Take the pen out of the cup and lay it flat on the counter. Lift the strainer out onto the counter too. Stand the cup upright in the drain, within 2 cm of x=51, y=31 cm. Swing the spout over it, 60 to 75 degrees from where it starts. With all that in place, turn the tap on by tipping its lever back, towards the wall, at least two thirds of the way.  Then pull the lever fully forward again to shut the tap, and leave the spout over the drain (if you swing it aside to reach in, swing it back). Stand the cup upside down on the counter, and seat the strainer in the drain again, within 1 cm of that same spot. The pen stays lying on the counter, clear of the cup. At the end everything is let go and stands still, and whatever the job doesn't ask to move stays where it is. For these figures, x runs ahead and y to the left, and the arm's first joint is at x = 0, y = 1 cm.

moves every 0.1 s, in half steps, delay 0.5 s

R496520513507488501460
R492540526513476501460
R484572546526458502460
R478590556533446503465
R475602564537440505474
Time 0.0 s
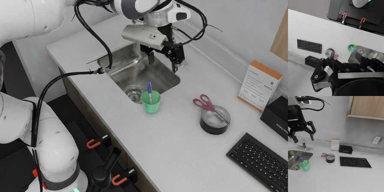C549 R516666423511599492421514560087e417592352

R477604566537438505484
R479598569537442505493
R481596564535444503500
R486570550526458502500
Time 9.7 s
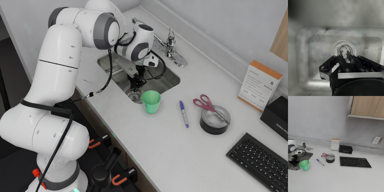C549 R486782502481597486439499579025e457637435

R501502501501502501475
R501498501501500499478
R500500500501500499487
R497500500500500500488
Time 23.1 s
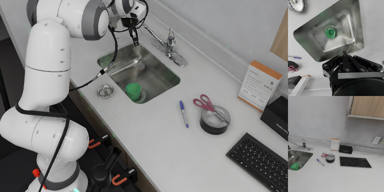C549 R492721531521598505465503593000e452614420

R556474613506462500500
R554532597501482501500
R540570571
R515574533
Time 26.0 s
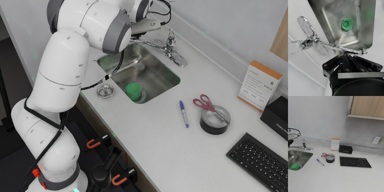C549 R493719522491598518409499459000e468611406

hold
hold
hold
hold
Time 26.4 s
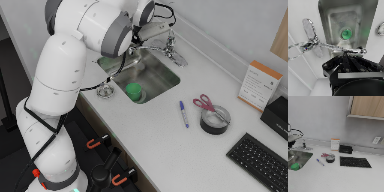C549 R495719516488598515414498449000e468608402

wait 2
R496476504
R492452509
R515420514498494493526
R542410517498488484526
R590424516498480476523
R615444509498474470514
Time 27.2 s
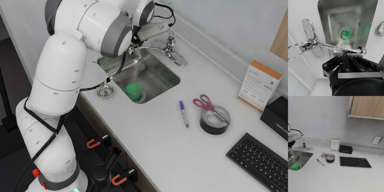C549 R494718516489598515414498449000e468607402

R622466516498478473506
R613476526498484479500
R579492530498492490500
R556502528
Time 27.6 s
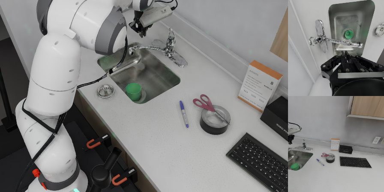C549 R503701519499599514419508442020e466606401

R525504515
R507500507
R496498499
hold
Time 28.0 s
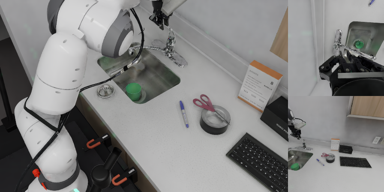C549 R526696523513598514429519433026e470611404

hold
hold
hold
hold
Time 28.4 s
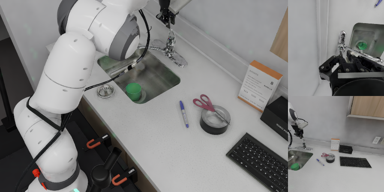C549 R529696525513598514429519432026e473615407

R503520503
R506540505
R515546517501498499495
R522534523501498499495
R528508529
R535496533
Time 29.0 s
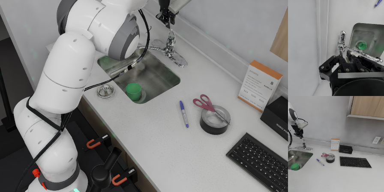C549 R529697524512598513429518432026e473615408

R536498534
R534502532
R520502519
R509500508
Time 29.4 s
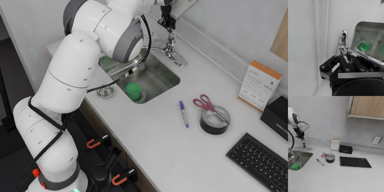C549 R532704528512598514429518432021e476620411

hold
hold
hold
hold
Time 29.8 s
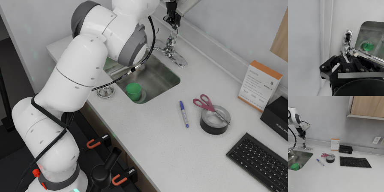C549 R538704533512598514429518432021e478626416

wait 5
R490500488
R475498474
R462500462
R456502465
R461508469
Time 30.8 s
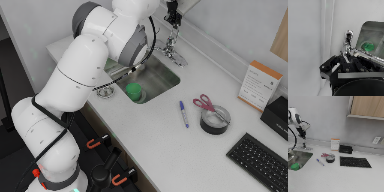C549 R538704533512598514429518432021e478626416

R464510471
R475510482
R486508492
R491506497
